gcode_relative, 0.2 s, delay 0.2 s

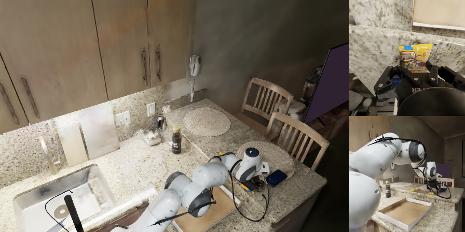R 835 35 125, 30 2 -95, -5 100 0, 77. Camera -152 -501 1354, 48 66 -58, 80 -59 0

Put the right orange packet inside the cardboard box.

G91 G1 X-33.1 Y15.7 Z21.6 A-0.3 B1.9 C-0.1 S36.8
